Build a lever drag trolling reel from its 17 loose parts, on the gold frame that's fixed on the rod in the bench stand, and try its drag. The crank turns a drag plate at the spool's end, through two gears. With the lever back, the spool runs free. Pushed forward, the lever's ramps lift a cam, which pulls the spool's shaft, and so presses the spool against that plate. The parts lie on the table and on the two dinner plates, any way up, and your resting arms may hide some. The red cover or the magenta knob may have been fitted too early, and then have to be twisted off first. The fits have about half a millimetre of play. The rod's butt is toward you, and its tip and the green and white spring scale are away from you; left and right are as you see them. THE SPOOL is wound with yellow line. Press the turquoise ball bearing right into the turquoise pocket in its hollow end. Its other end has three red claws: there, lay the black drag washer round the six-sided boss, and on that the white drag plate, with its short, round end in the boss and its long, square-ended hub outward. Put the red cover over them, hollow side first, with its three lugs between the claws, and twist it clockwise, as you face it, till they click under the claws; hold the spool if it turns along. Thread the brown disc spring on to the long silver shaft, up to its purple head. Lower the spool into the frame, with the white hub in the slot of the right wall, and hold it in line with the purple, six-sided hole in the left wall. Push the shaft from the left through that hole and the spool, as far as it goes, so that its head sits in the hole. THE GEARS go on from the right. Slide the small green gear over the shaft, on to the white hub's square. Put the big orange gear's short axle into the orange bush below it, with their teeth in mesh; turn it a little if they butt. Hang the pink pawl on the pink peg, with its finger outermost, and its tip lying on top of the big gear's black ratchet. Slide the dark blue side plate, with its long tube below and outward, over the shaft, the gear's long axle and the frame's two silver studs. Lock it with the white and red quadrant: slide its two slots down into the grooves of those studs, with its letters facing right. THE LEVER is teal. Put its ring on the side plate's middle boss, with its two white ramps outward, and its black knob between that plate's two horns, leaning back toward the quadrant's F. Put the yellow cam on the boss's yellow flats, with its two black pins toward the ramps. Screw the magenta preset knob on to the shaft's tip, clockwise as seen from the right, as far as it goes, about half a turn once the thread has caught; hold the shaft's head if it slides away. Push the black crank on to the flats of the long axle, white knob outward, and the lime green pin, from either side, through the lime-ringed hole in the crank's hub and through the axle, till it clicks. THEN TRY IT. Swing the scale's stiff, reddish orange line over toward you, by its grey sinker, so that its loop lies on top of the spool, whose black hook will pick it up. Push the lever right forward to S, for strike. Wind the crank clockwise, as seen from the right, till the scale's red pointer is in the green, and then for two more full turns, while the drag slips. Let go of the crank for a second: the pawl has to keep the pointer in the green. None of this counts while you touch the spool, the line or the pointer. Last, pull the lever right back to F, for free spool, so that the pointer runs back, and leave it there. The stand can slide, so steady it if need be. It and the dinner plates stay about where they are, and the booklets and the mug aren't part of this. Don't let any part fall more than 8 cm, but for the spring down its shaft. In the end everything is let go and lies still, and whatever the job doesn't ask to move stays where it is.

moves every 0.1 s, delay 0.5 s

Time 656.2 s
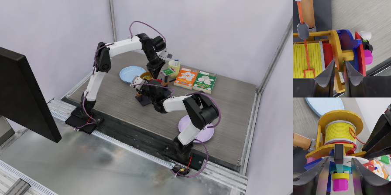C544 R499707491461515591560429537029 L521711504540592504550481416008

R498502503499500500482 L474548499496499521494
R498502503499500500490 L474548498496499521494
R498502503499500501490 L474548499496499521494
R499502503499500501490 L474548499496499521494
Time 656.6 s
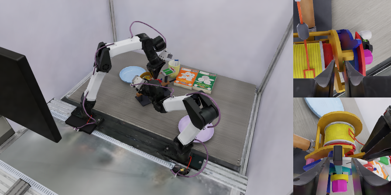C544 R499707491461515591560429537019 L521712504539592503550482415008

R499502502 L474548499496499521494
R500502502 L474548499496499521494
R500501502 L474548499496499521494
R500501502 L474548499496499521494
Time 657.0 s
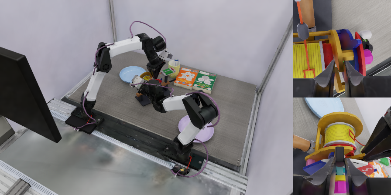C544 R498707492461515591560429537011 L521712504539592503550482415008

R500501502 L474548499496499521494
R500501502 L474548499496499521494
R500502502 L474548499496499521494
R500502502 L474548499496499521494
R500501501497499504490 L474548499496499521494
R501501501494498507490 L474548499496499521494
R502501500491498511490 L474548499496499521494
R501502499488497513490 L474548499496499521494
R504499500486496518490 L474548499496499521494
R506497502485496521490 L474548499496499521494
R508496503484496523490 L474548499496499521494
R508495503483496524490 L474548499496499521494
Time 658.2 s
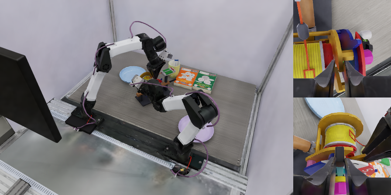C544 R498707492461516591562432538011 L521712504539592503550482415008

R509496504483496524490 L474548499496499521494
R509496504483496525490 L474548499496499521494
R509496504483497526490 L474548499496499521494
R509497505483497526490 L474548499496499521494
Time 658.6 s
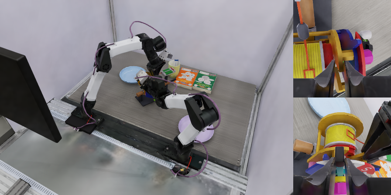C544 R501704494458517589572446544012 L521712504539592503550482415008

R509498505483497525490 L474548499496499521494
R510498505483497525490 L474548499496499521494
R510499506484497526490 L474548499496499521494
R510499506484497526490 L474548499496499521494
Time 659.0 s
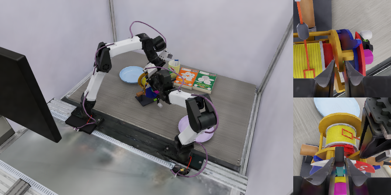C544 R505701496453519586580469551012 L521712504539592503550482415008

R510500506484497526490 L474548499496499521494
R510501506484497526490 L474548499496499521494
R510502506484497526490 L474548499496499521494
R510502506485497526490 L474548499496499521494
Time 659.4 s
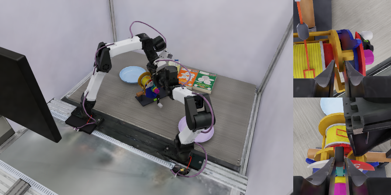C544 R510700499449520584585494553011 L521712504539592503550482415008

R510503506485498526490 L474548499496499521494
R510504506485498526490 L474548499496499521494
R510504506485498526490 L474548499496499521494
R510505506485498526490 L474548499496499521494
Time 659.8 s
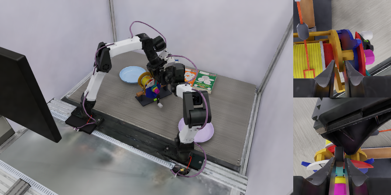C544 R515701501445519581583519552011 L521712504539592503550482415008

R505502503489498519490 L474548499496499521494
R504503502491498515490 L474548499496499521494
R504503501493499511490 L474548499496499521494
R505504502494500510490 L474548499496499521494
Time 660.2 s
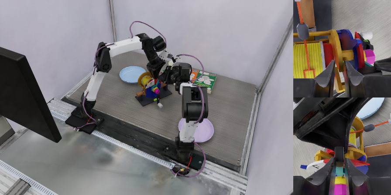C544 R519702504441517579576544548011 L521712504539592503550482415008

R505504502494500509490 L474548499496499521494
R505505502494500508490 L474548499496499521494
R504504501495500506490 L474548499496499521494
R504505501495500507490 L474548499496499521494
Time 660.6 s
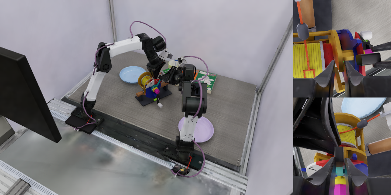C544 R522704506439515578568559543011 L521712504539592503550482415008

R505506501494500508490 L474548499496499521494
R505506501494500507490 L474548499496499521494
R504505500495500506490 L474548499496499521494
R502503500497500503490 L474548499496499521494
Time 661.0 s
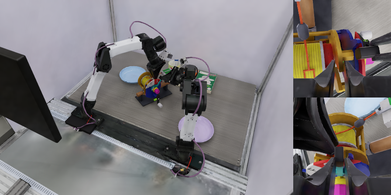C544 R523705507437514577564565540011 L521712504539592503550482415008

R502503499497501503490 L474548499496499521494
R502503499498501502490 L474548499496499521494
R502502499498501502490 L474548499496499521494
R502502499 L474548499496499521494
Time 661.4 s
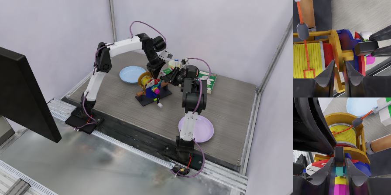C544 R524706507437513576561570538011 L521712504539592503550482415008

R501502499 L474548499496499521494
R500502499 L474548499496499521494
R499502498 L474548499496499521494
R500502498 L474548499496499521494
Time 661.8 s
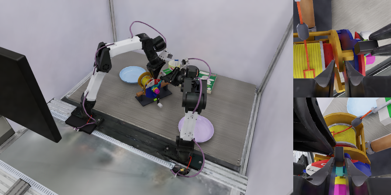C544 R524706507437513576560570538011 L521712504539592503550482415008

R500502499 L474548499496499521494
R500502499 L474548499496499521494
R499502498 L474548499496499521494
R500501499 L474548499496499521494
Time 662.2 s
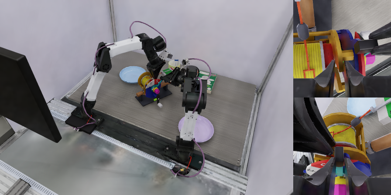C544 R524706507437513576560571537011 L521712504539592503550482415008

R500502499 L474548499496499521494
L474548499496499521494
R499501499 L474548499496499521494
L474548499496499521494
L474548499496499521494
L474548499496499521494
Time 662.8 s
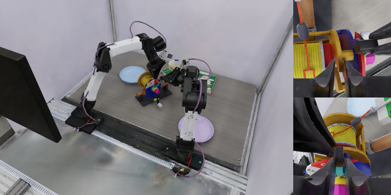C544 R524706507437513576560571537011 L521712504539592503550482415008

L474548499496499521494
L474548499496499521494
L474548499496499521494
L474548499496499521494
L474548499496499521494
R501501499499500500520 L474548499496499521494
R501501498499500500520 L474548499496499521494
R501501498499500500518 L474548499496499521494
L474548499496499521494
L474548499496499521494
L474548499496499521494
L474548498496499521494
L474548499496499521494
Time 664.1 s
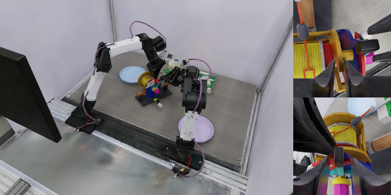C544 R524707507437513576559573536030 L521712504539592503550482415008

L474548499496499521494
L474548499496499521494
L474548499496499521494
R510501489503499495500 L474548499496499521494
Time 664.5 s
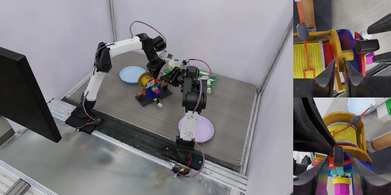C544 R524707507437514576558573535030 L521712504539592503550482415008

R519503477504499492500 L474548499496499521494
R518503477504499493500 L474548498496499521494
R511509475505497489500 L474548499496499521494
R502517475506496485500 L474548499496499521494
R496528474506495481500 L474548499496499521494
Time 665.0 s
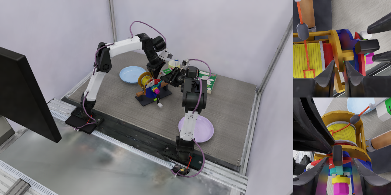C544 R525707507437514576559572535030 L521712504539592503550482415008

R495530475507496479500 L474548499496499521494
R496530480508497478517 L474548499496499521494
R496531482508498477517 L474548499496499521494
R495532482508498477512 L474548499496499521494
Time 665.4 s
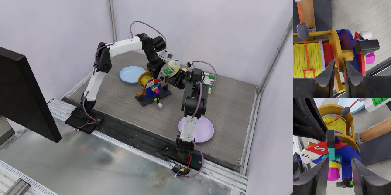C544 R531709500441517579567564537030 L521712504539592503550482415008

R495531483509498477500 L474548499496499521494
R496530484509498477500 L474548499496499521494
R497529485510499476500 L474548499496499521494
R496527485510498477500 L474548499496499521494
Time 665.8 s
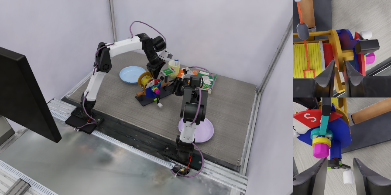C544 R530718491442523578577547543045 L521712504539592503550482415008

R494525484510498479500 L474548499496499521494
R496514492508498485500 L474548499496499521494
R497511494508498487500 L474548499496499521494
R498508497508499488500 L474548499496499521494
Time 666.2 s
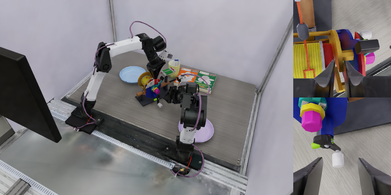C544 R529729484446531578584528547046 L521712504539592503550482415008

R496511493507498489500 L474548498496499521494
R495509495506498491500 L474548499496499521494
R496502505506499494500 L474548499496499521494
R495497512506500497500 L474548499496499521494
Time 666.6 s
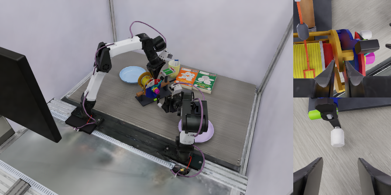C544 R527737478450537578586511550046 L521712504539592503550482415008

R494496515505500498500 L474548499496499521494
R494497514504500499500 L474548499496499521494
R494496514504500500500 L474548499496499521494
R493495515504500501500 L474548499496499521494
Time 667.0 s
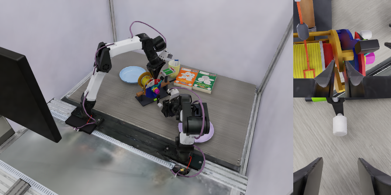C544 R526742474452539578586502552046 L521712504539592503550482415008

R493494514504499501500 L474548499496499521494
R492493514504499501500 L474548499496499521494
R493491514504499501500 L474548499496499521494
R493489514504499501500 L474548499496499521494
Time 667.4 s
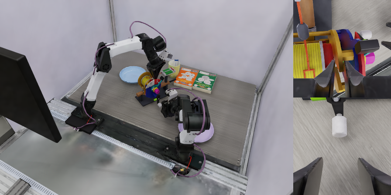C544 R526743476453540579586500551046 L521712504539592503550482415008

R494489513504500502500 L474548499496499521494
R494488513505500502500 L474548499496499521494
R494488513504500502500 L474548499496499521494
R494489512504499502500 L474548499496499521494
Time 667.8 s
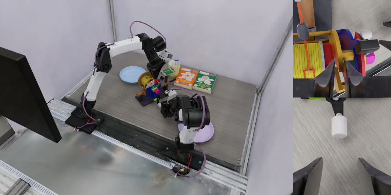C544 R525745477453541578586499552046 L521712504539592503550482415008

R496490510503500502500 L474548499496499521494
R497492507503500502500 L474548499496499521494
R498497503 L474548499496499521494
L474548499496499521494
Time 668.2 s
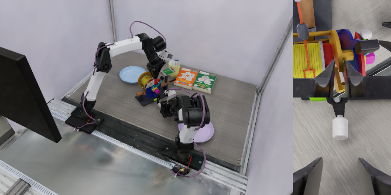C544 R524745477453540579585499552046 L521712504539592503550482415008

L474548499496499521494
L474548499496499521494
L474548499496499521494
L474548499496499521494
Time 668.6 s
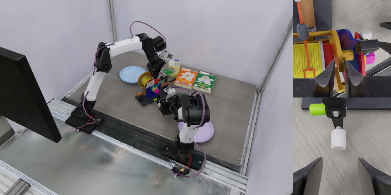C544 R523742480452537580585498552046 L521712504539592503550482415008

R499500502500500500492 L474548499496499521494
R498500505500501500492 L474548499496499521494
R497501507500501500494 L474548499496499521494
R496502509 L474548499496499521494
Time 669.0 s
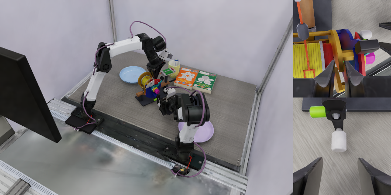C544 R523742480452536580585498552046 L521712504539592503550482415008

R497502509 L474548499496499521494
R497502509 L474548499496499521494
R497501508 L474548499496499521494
R496500509 L474548499496499521494
R496500508 L474548499496499521494
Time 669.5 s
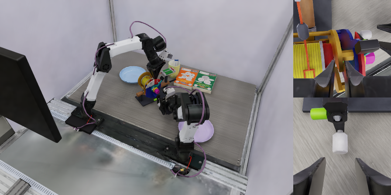C544 R522743481452537579585499552039 L521712504539592503550482415008

R496501509501500500500 L474548499496499521494
R498500507 L474548499496499521494
R499499505 L474548499496499521494
R500498502 L474548499496499521494
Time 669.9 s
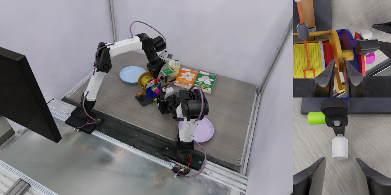C544 R521744483452537579585499552039 L521712504539592503550482415008

R500499501 L474548499496499521494
R501499501 L474548499496499521494
L474548499496499521494
L474548499496499521494
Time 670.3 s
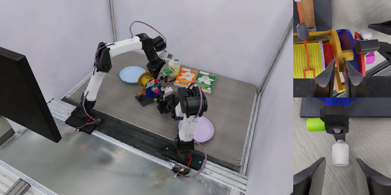C544 R520745485452537579585499552039 L521712504539592503550482415008

L474548499496499521494
R500500501500500500462 L474548499496499521494
R500500501500500500462 L474548499496499521494
R500500501500500500475 L474548499496499521494
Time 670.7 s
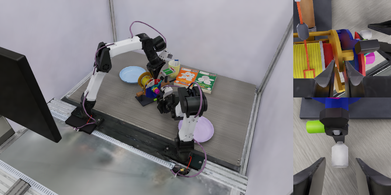C544 R520745485452537579585499552039 L521712504539592503550482415008

R501500501500500500481 L474548499496499521494
R500500501500500500481 L474548499496499521494
R500500501500500500481 L474548499496499521494
L474548499496499521494
L474548499496499521494
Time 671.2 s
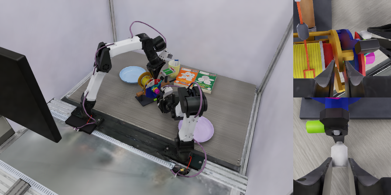C544 R520745485452537579585499552020 L521712504539592503550482415008

L474548499496499521494
L474548499496499521494
R489500493500498501490 L474548499496499521494
R477500487500496502490 L474548499496499521494
R466492484503495503490 L474548499496499521494
R460483483505494505490 L474548499496499521494
R462473486507494505490 L474548499496499521494
R466464491508494506490 L474548499496499521494
R472456494508495506490 L475548498496499521494
R476449498510496506490 L475548498496499521494
R485446503510498505490 L475548498496499521494
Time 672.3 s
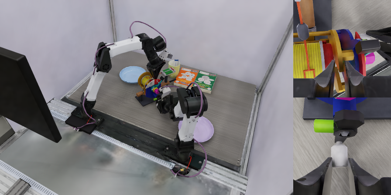C544 R516745484454537581586497551020 L521712504539592503550482415008

R492445509510500504490 L475548498496499521494
R500446513509501502490 L475548498496499521494
R506447516510503501490 L475548498496499521494
R513450518510503500490 L475548498496499521494
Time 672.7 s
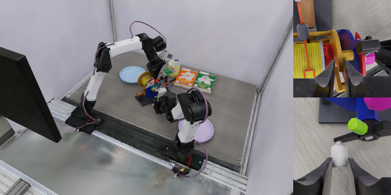C544 R511739480453536581586497551020 L521712504539592503550482415008

R519453520510503500490 L475548498496499521494
R526460522509504498490 L475548498496499521494
R532467524508505496490 L475548498496499521494
R537477525508506494490 L475548498496499521494
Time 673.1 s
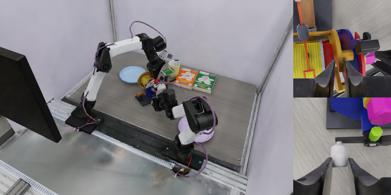C544 R510733480454538580586498550020 L521712504539592503550482415008

R542485526507507493490 L475548498496499521494
R545496526505508491490 L475548498496499521494
R547508525503509490490 L475548498496499521494
R544521520500508489490 L475548498496499521494
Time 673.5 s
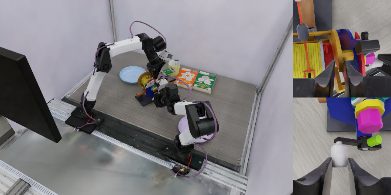C544 R512727480451539578585503552020 L521712504539592503550482415008

R534532511497504492490 L475548498496499521494
R522538503494501495490 L475548498496499521494
R513542496492498498490 L475548498496499521494
R506543491492497499490 L475548498496499521494
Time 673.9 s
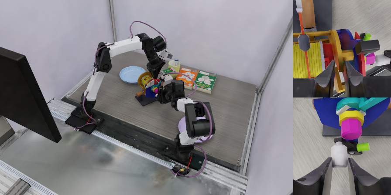C544 R520723485451536580586503551020 L521712504539592503550482415008

R502546487492496500490 L475548498496499521494
R496546483493496501490 L475548498496499521494
R493546480493495502490 L475548498496499521494
R488543478494495502490 L475548498496499521494
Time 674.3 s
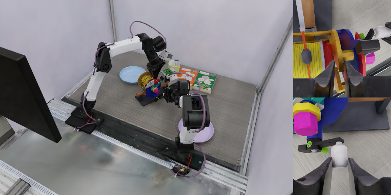C544 R528730490456540580587500548020 L521712504539592504550482415008

R485541475494495502490 L475548498496499521494
R480537473494495501490 L475548498496499521494
R477534472494495501490 L475548498496499521494
R475526473496496501490 L475548498496499521494
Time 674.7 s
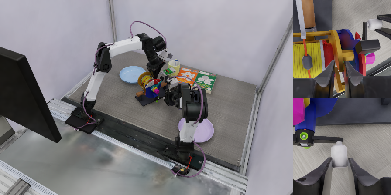C544 R528738490453541578586502551020 L521712504539592504550482415008

R473521475497496501490 L475548498496499521494
R471513476499496501490 L475548498496499521494
R467507477499495501490 L475548498496499521494
R466497480501495501490 L475548498496499521494
